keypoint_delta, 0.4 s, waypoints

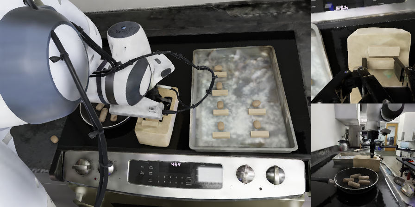R -144 777 523, 0 100 0, -97 0 24, 47. Camera 872, -14 80 59, 99 17 0

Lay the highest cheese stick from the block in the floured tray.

R510475504462499510539499490
